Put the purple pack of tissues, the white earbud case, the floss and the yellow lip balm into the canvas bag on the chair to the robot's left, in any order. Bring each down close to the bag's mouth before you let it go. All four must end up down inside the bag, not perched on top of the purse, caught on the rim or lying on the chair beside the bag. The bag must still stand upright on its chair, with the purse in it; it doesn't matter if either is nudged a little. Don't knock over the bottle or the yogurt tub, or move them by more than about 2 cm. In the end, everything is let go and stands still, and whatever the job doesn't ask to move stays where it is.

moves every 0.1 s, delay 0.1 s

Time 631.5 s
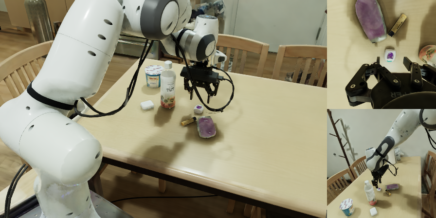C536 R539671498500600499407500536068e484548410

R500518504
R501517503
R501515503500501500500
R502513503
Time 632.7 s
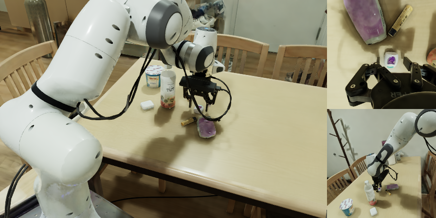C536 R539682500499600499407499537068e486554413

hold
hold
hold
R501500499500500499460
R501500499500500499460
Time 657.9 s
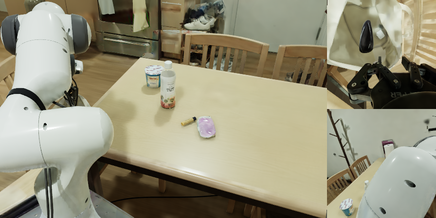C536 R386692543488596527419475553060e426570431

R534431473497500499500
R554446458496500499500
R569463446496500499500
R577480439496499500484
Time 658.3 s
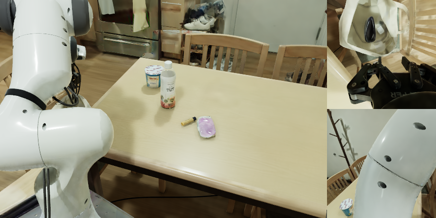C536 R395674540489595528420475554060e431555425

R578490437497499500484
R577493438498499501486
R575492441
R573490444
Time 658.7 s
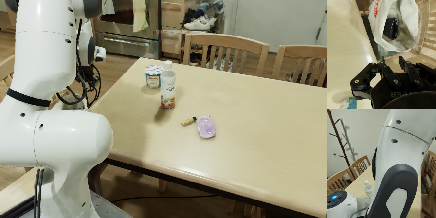C536 R420672524489596525420477555044e443541417

R572489446
R573488450
R573488453
R575488458498503499500
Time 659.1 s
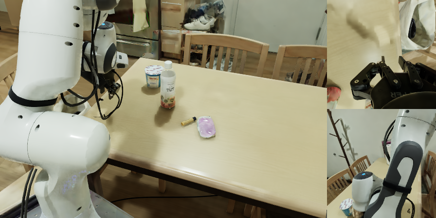C536 R443671509489596524420477555044e454533408

R577488463496506498500
R577488468494509498500
R577488470492510499500
R579488472491511499500
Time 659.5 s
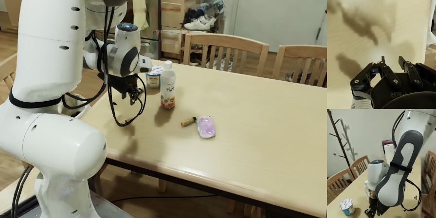C536 R468669496492598520423481562044e461528401

R581489473491511499500
R581489475491511498500
R582490478491510498500
R581491481491510498500
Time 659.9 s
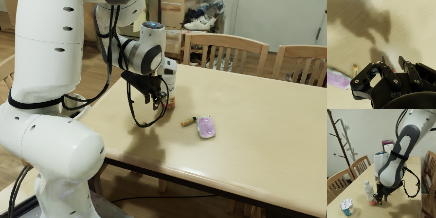C536 R492668485496599513432488572044e465526396

R581493483491509498500
R571499488491508498500
R562507493492506498500
R544516501494505499500
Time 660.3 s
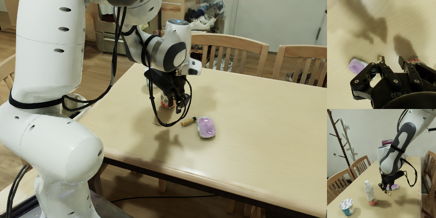C536 R514665476499600505440495580044e469527394

R530522506495503499500
R518519510496502499500
R512513512497501499500
R510506513
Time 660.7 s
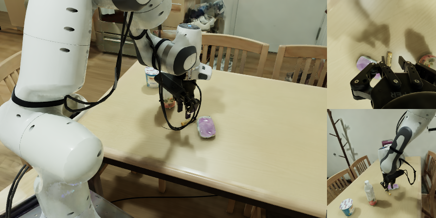C536 R521670474499600501442498582044e472529397

R510502513
R510501512
R509501512
R508501511
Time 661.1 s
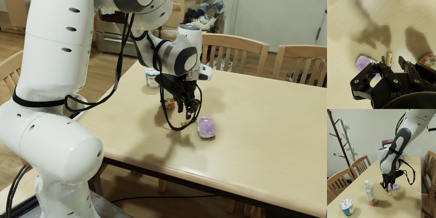C536 R522670474499600501442499582044e473530398

R506501509
R504501506
R502500503
hold
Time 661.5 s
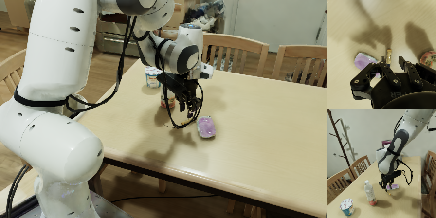C536 R523671477500600500443500582044e474532399

R500498499
R499498498
R499498498
R499498498
R498498498
R498498498
R498498498
R499498498
R499507498
R499514498500501500500
R499514499
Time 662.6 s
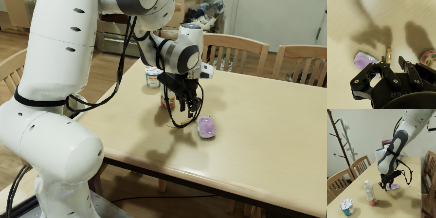C536 R524671477500600500443500582044e474532400

R500519500
R501520502
R502521503
R503520504502502499500
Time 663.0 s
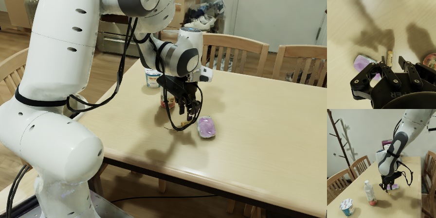C536 R523674476499600498443501582044e475533401

R503518505
R504516505
R503516506
R503516506
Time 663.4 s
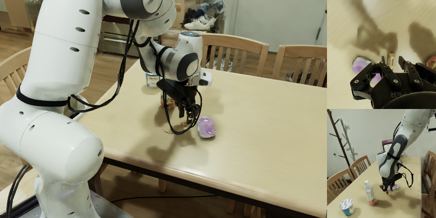C536 R523678476499600498444501583044e476535402

R503513506
R504511506
R504508506
R504507506
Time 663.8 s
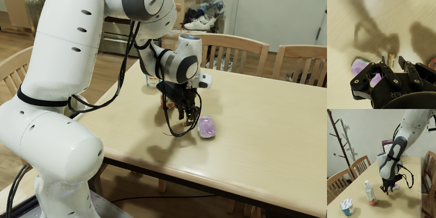C536 R523680475499600498444501583044e476536403

R504506507
R504506507
R503506506501500499460
R502505504501500500460
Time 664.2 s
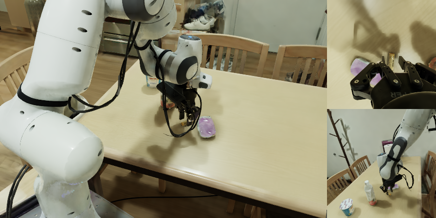C536 R523680476500600499445500583043e476536403

R502503503500500500460
R501501502500500500468
R501499501500500500477
R500499500500500500485
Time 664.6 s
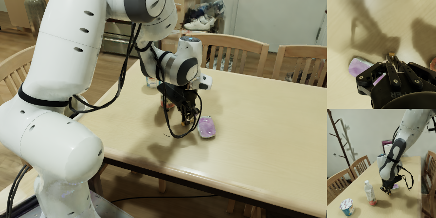C536 R524682477500600500445500583015e477537404

R500499499500500500485
R499499499500500500485
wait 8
R499491499
R498483499
R488467503
R477452505
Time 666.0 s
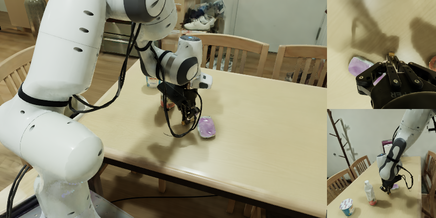C536 R524680478501600500445500583015e476537404

R452454510500499501490
R431461513501497502490
R415477514502495503490
R408490514503494503490
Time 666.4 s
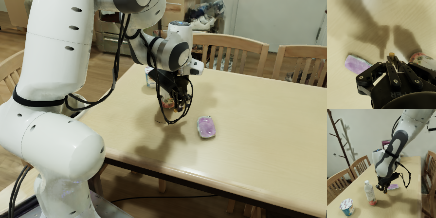C536 R513669484501600502443499582015e470531401

R409498515504494503490
R412501517506494502490
R415502518506494502490
R416501519506494502490
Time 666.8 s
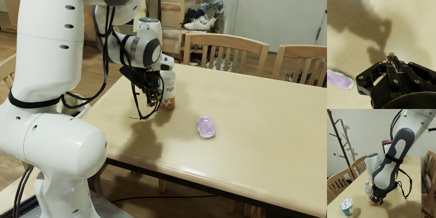C536 R485669491499600506437495578015e461529401

R417500520506494502490
R417500523506494502490
R419501527506494502490
R420504531506494502490
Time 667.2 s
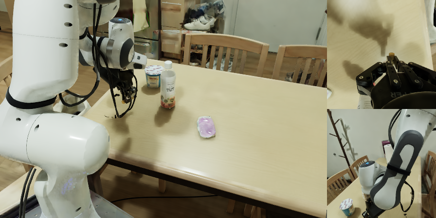C536 R459669499497599512432489573015e454529404

R423506537506493502490
R425508543506493502490
R426509548506493502490
R426510551506493502490
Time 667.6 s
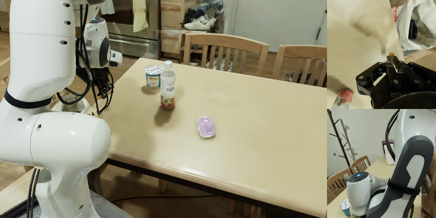C536 R435669507494598517428484567015e447532408

R425511553506493501490
R425511554506493501490
R425512555505494501490
R426513556504495501490
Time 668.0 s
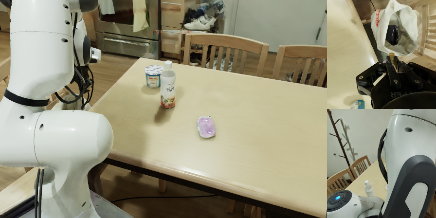C536 R411670519490597522423478560015e439539415

R433524553503497500490
R438536549
R456551539
R471562531
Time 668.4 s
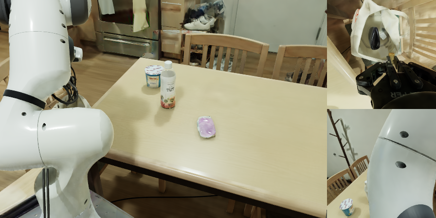C536 R389674531488596526421475557015e430550422

R488562523
R499556518
R503542515
R503530514
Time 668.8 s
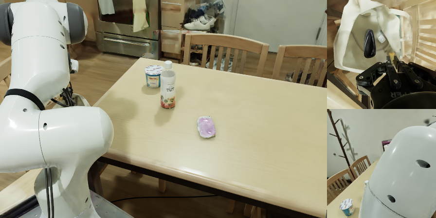C536 R384691535489596524421477557015e425564429

R501517512
R500508510
R500504508
R501502507
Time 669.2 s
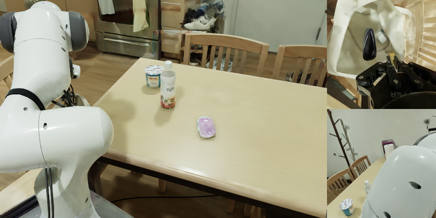C536 R384696536489596525421476557015e425570431

R501503505
R502503505
R502504504
R501503503
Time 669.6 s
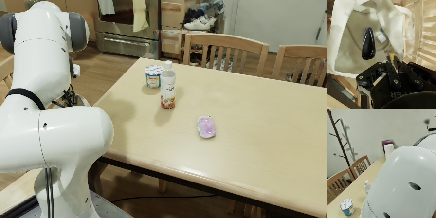C536 R384696537489596525421476557015e425570431

R501502502
hold
hold
hold
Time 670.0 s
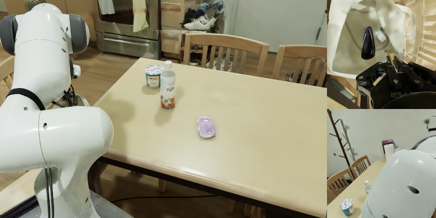C536 R384697538489596526421476557015e425572431

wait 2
R501499498
R501499498
R501499498
R500499498
R500499498
R500499498
R500499498499500500516
R500499498499500500516
R500499498499500500516
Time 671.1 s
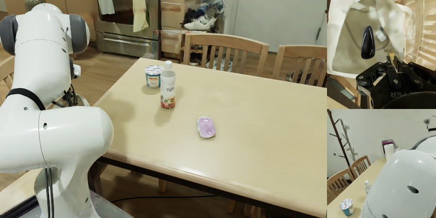C536 R384697538489596526421476557018e425572431

R500499498499500500509
R499499498
hold
hold
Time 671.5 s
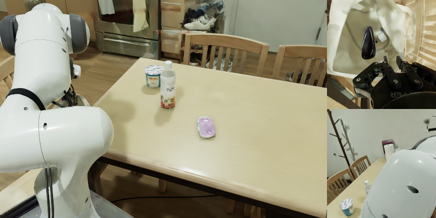C536 R384697538489596525421476557031e425572431

hold
hold
hold
hold
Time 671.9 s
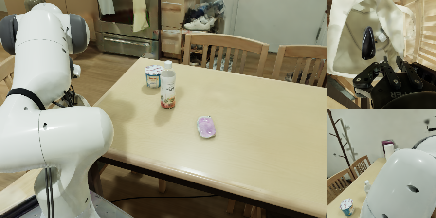C536 R384697538489596525421477557031e425571431

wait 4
R500492500
R500483500
R502462498
R505444496
R522433485
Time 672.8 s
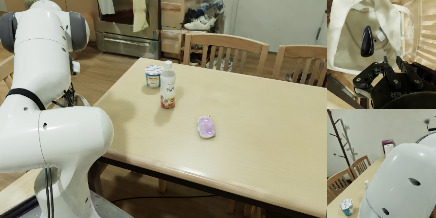C536 R384692539489596526421476557031e425568430

R539430475
R561447461
R577466451
R585483444499498500540
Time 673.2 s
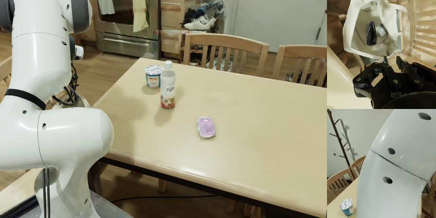C536 R394674537490596526422476558031e432553424

R585492443500498501540
R582494444501497502540
R580493447502497502540
R579491450502498501536
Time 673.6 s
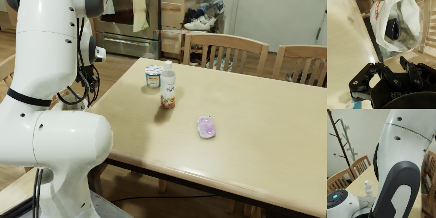C536 R421672522490597523422478559055e444540416

R580490452503498501527
R579489453503498501518
R580489455503498501510
R581489456500496500500
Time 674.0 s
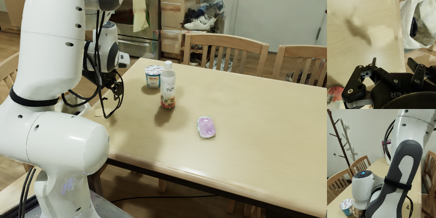C536 R445671508489597522422478559087e456533408

R581489458497493500500
R580489458491488500500
R579489459486483500500
R579488464483481501500
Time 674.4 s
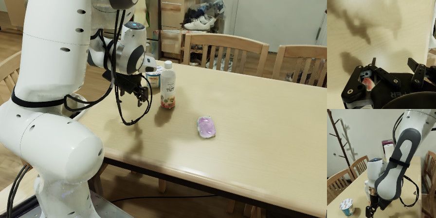C536 R471670493488598514418483555087e465529399

R581488471482479501500
R587490481482478501500
R591494488482478501500
R594499500481478501500
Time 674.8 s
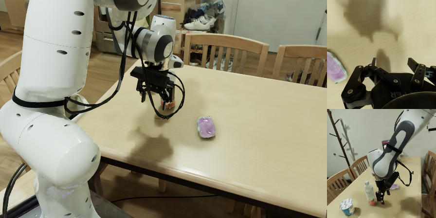C536 R495665479488599490409493541087e471529396

R595505508481478502500
R594509515481478502500
R593513519481479503500
R582520519483481503500
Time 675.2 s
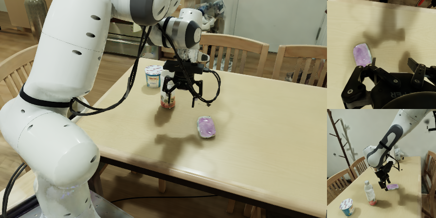C536 R521661474492594467403500523087e480538402

R571526519485483502500
R549531518489487502500
R532532517493489501500
R518525517496492501500
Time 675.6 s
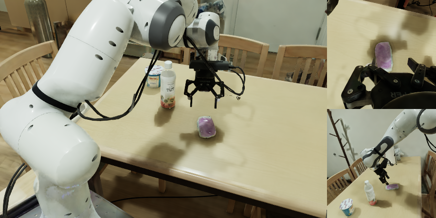C536 R540665473496588452400501510087e488554411

R511517515499494501500
R507510514500495501500
R506506513501496501500
R506506511501496501500
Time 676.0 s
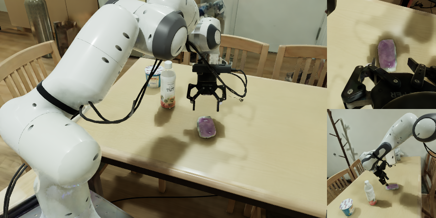C536 R542669475497586449400500507087e489561415

R505507511501496500500
R504508510501497500500
R502507508
R501504505
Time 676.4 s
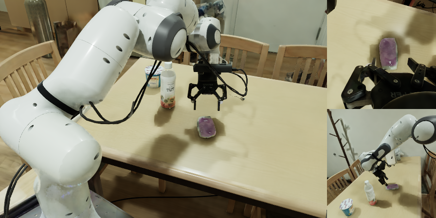C536 R543670476498586449400500504087e489563416

R501501503
hold
R501498500
hold
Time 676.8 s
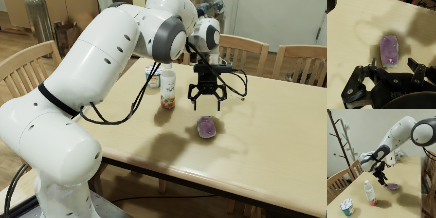C536 R544671478499586449400501503087e489564417

R498499499
R498500499
R498500499
R498500499
R498500499
R498500498
R498500498
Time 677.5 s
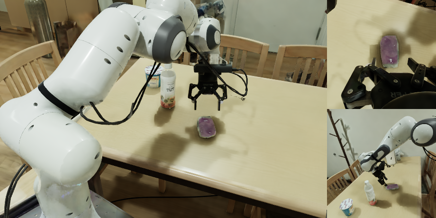C536 R544670478499586450400500503087e489564417

R498500498
R498499499
R498499499
R498499499
R498507497500499500500
R499514496500498500500
R499514496
R501516495
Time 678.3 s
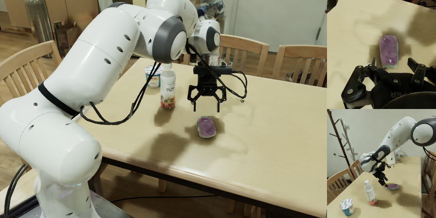C536 R543673477498586450400500503087e489564417

R502515495
R503515496500498499500
R504514497
R504513498
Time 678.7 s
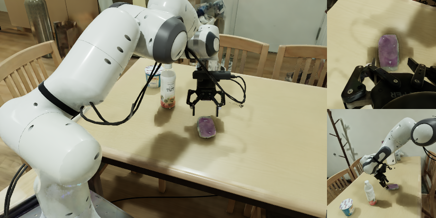C536 R542676475498587450400499503087e489564417

R505512498
R506512498
R507513498
R507511499
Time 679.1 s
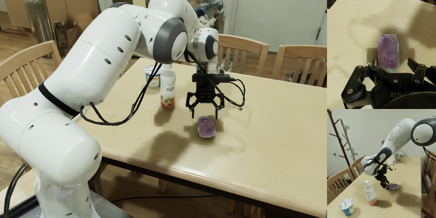C536 R542679475497587450400498502087e490564416

R507509499
R507507500
R507506501
R508505501
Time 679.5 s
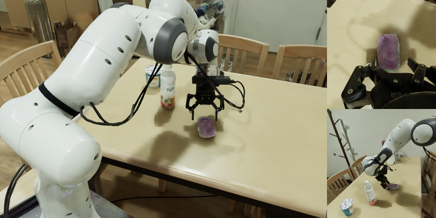C536 R542680474497587450400498502087e490565416

R508505501
R507504501
R506504502499499498460
R504502503499499499460
R503500503500500499460
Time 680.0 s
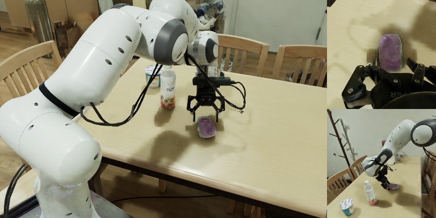C536 R543681474499586450400499501080e490565416

R502499504500500500460
R500499503500500500460
R499499501499500500460
R499500499499500500460
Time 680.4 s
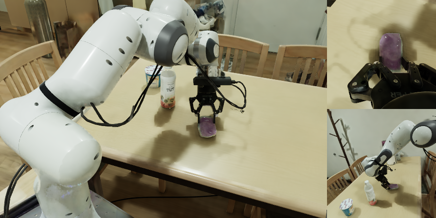C536 R544681475500587450400500501057e490566417

R499499498499500500460
R499499498
R499499498
R499499498
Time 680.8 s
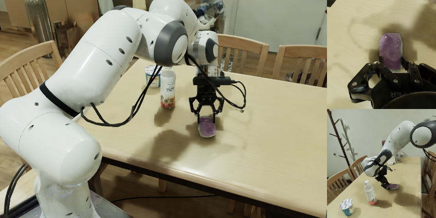C536 R544682475500587450400500501057e490566417

hold
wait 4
R500490500
R500482500
R494461500
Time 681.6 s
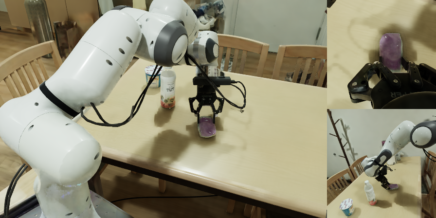C536 R544681474500586449400500501057e490566417

R487442500
R463434501504497502490
R440433501508495505490
R416448497513491508490
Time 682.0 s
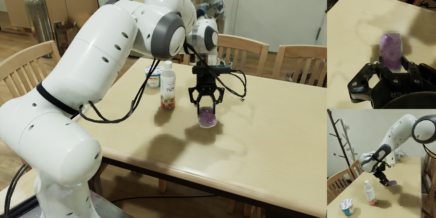C536 R541669477501587450400501500057e487559415

R403462493517488510490
R398474491519486511490
R397481488521486511490
R400486494521486511490
